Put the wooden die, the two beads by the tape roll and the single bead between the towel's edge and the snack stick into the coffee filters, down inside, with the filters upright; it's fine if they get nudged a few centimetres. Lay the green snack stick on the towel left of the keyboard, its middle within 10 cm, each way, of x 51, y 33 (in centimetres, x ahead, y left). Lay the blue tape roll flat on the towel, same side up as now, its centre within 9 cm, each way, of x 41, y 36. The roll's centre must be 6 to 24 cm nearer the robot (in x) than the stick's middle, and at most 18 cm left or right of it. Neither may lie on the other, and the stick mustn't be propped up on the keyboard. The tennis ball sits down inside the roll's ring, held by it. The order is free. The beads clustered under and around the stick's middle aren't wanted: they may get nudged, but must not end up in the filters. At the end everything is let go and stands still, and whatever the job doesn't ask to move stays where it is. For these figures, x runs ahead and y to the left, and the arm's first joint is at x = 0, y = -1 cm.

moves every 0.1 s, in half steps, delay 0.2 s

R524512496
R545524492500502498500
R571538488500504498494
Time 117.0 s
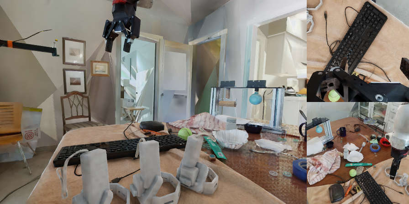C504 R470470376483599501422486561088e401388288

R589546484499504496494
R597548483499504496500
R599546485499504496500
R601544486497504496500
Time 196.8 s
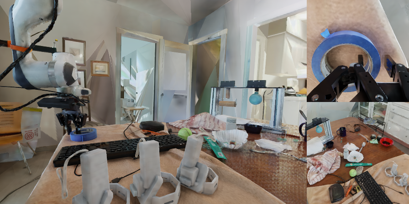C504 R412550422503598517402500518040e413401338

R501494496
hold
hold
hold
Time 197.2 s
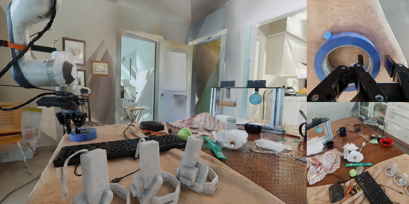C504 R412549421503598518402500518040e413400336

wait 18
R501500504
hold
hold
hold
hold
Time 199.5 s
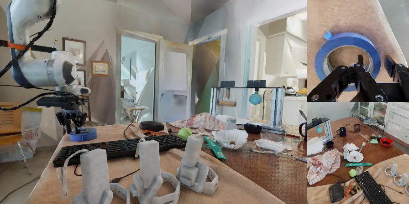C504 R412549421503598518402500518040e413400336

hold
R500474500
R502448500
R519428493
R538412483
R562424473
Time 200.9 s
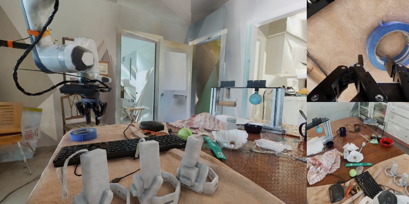C504 R437537418503599517402500519040e418395325

R586490469494498501500
R588490470492498503500
R587492473492498503500
R587496477494498503505
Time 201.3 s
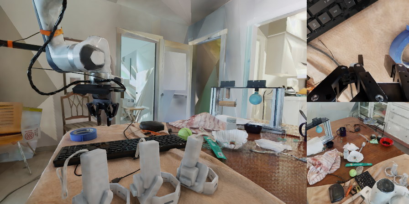C504 R451537413503599515402501518040e421395323

R588500479494498503505
R586504479494498503500
R588504480495498505500
R588504480495498505500
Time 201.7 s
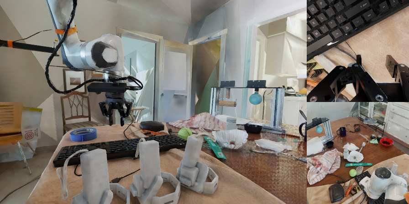C504 R465536409503599513402501518045e425396322

R588504482495498505500
R588504482495498505500
R587504485495498505500
R587502485495498505500
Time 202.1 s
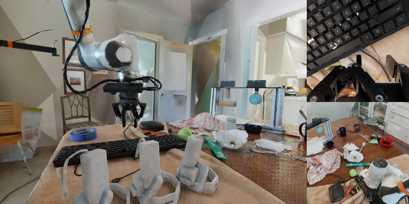C504 R482536405503599510401501517045e431398323

R587502485495498505500
R589502484495498505500
R589504486495498505500
R589504486495498505500
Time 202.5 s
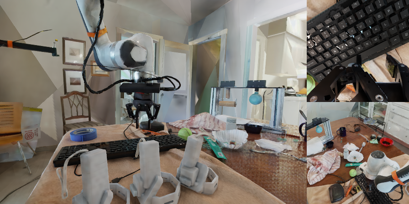C504 R496536401503600508401501516045e436400324

R591504486495498505500
R591504486495498505500
R591504486495498505505
R593504488495498505505
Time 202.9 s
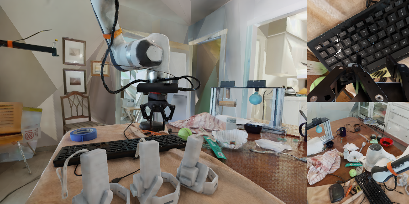C504 R508537398502600506401501516045e441403324

R591504488494498503500
R594504490494498503500
R593504488494498503500
R595504487494498503500
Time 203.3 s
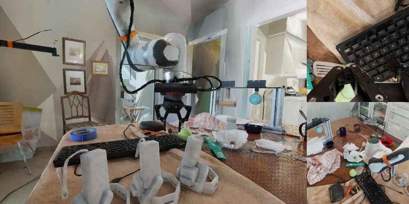C504 R522537395501600504401501516050e447408325

R597504487496496503500
R597506487496496503500
R598506489496496503500
R594510490494498503500
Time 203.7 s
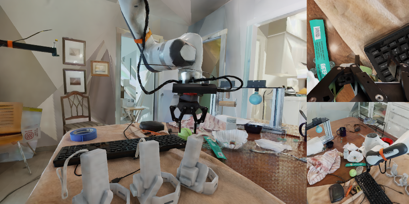C504 R536537392501600503401500516050e454414326

R584514493
R573516497
R561514499
R549510502
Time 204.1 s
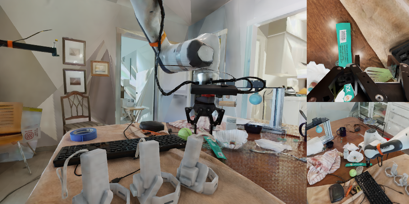C504 R549538389500600501401500516050e460421327

R535506502
R527504503
R521506502
R519506503
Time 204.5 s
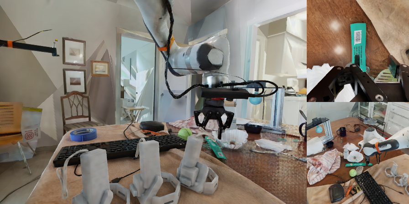C504 R556541388500600501401500516050e464426328

R518506501
R518506501
R518506501
R514504502
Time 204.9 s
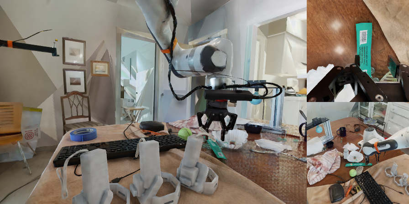C504 R559542387500600501401500516050e466429328

R509502503
R505498503
R501496504
R500494502
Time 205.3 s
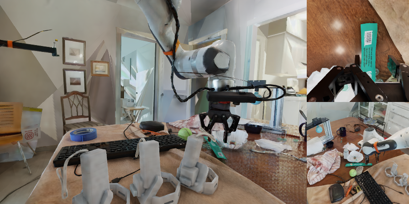C504 R561544387500600501401500516050e467431329

R498494502
R500496502
hold
hold
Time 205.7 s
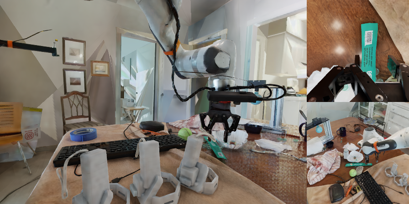C504 R561543387500600501401499516050e467431329

hold
hold
hold
hold
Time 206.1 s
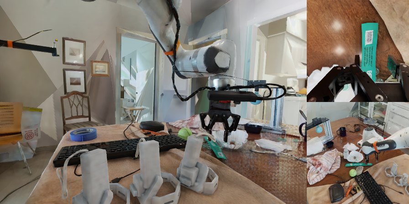C504 R561543387500600500401500515050e467432329

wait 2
R502518500500498500500
R506532501
R506534501
R508538501
R509536503
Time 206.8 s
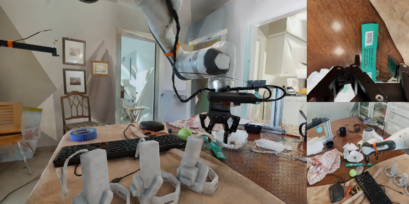C504 R561545387499600499401499514050e468433330

R509532503
R509528505
R511524506
R511522506503498495500
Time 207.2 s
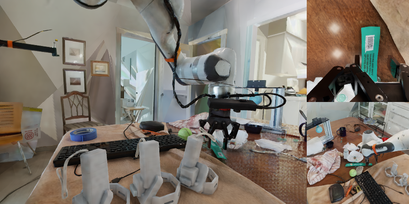C504 R561550386498600498401498514050e469436330

R511522506503498495500
R511518506503498495500
R511516506505498495500
R511512504505500495500
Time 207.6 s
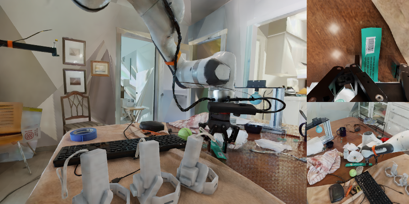C504 R560553386497600498401497514050e469437331

R511508504505500495500
R509506505503500495500
R509504505503500495500
R509504505503500495500
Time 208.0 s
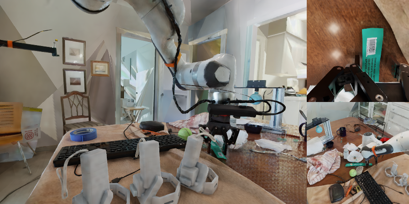C504 R561554386497600498401498513050e470438331

R509504505503500495500
R507504505
R504504501
hold
hold
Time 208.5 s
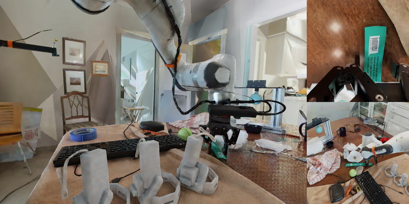C504 R562555387499600499401499513050e470439331

hold
hold
hold
hold
hold
R496498501
R496498501
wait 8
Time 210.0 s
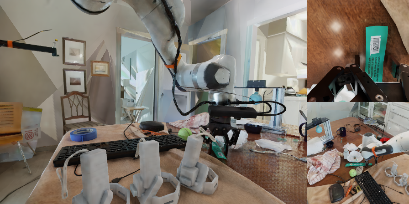C504 R562555387499600499401499513050e470439331

hold
hold
hold
R502498498500500500460
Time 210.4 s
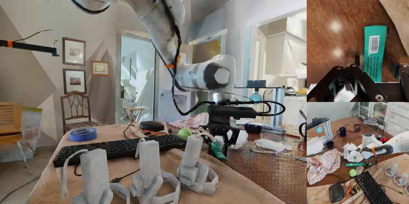C504 R561555387499600499401499513050e470438331

R502498500500500500460
R502498500500500500460
R500502498500500500464
R500504498500500500469
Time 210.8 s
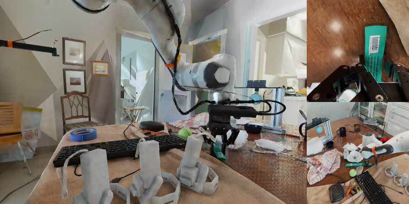C504 R562554387499600500401499513034e470438331

R500502498500500500469
R500502500500500500469
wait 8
R490480500
R480456501
R474414505
R470374505500498500490
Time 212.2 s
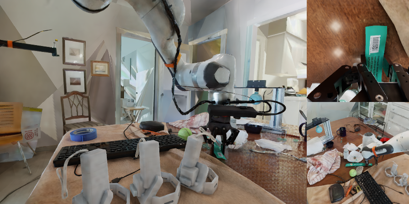C504 R561554387499600500401499513032e469436330

R457370510498494500490
R439384509496492503490
R417420515496488503490
R402452519494486503490
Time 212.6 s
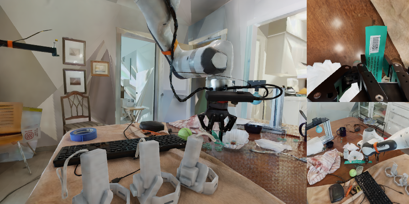C504 R558539390501600502401500511032e465428329

R396472520494484503490
R399482524496482501490
R403486525498482498490
R407486524497482496490
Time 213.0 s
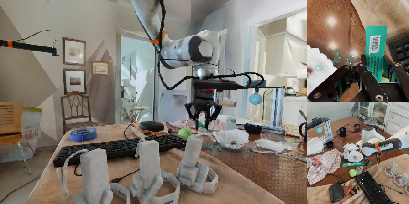C504 R546534394498600501400498505032e459420328

R409486524497482496490
R409484526499482496490
R411484526500480498490
R411482526500480498490
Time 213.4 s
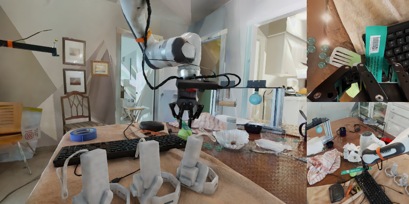C504 R530534400498600500400498494032e453413328

R413482525499480496490
R415484527499480496490
R415484527499480496490
R416484529499478496490
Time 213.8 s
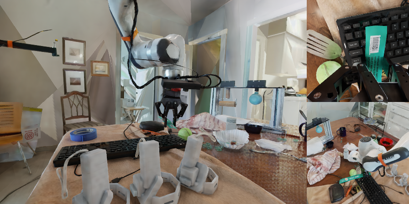C504 R517534404498600500401498485032e448410328

R418484529501478496490
R418484529501478496490
R418484529502480498490
R420484530502480498490
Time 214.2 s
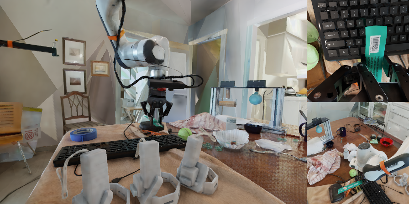C504 R503534409498600499404498473032e443406329

R420484532501480496490
R420484532499480496490
R420484532499480496490
R421484534501482496490
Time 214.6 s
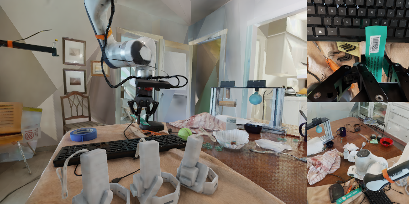C504 R489534414498600499407498463032e438404329

R421486536501484496490
R423486534501484496490
R423492534502486498490
R425498536502488498490
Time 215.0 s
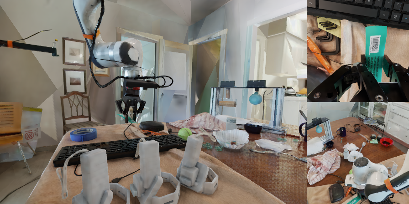C504 R475534419498600499412498452032e434403330

R431516534501490496490
R439532533501492496490
R454550528501494496490
R472560525
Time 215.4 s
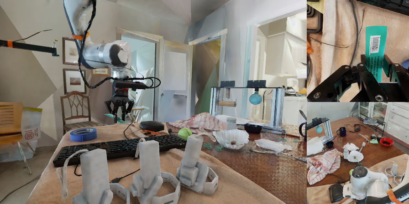C504 R460536423499600499418498443032e431403332

R488560522
R500554522
R508544521
R512536520
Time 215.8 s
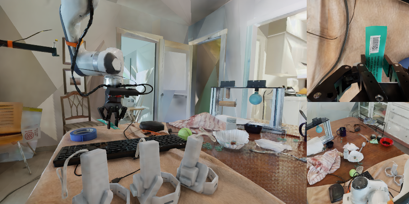C504 R455544424498600499420498440032e432405336

R514528520500506498490
R514520522499506496490
R514518524501506496490
R514516524501506496490
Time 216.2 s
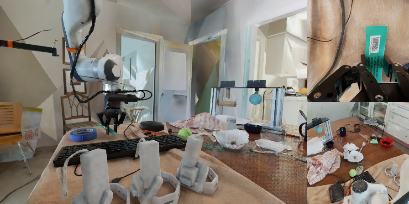C504 R454549424498600499420498440032e433407338

R514518524501506496490
R516516524499506496490
R516512524499506496490
R516510524501506496490
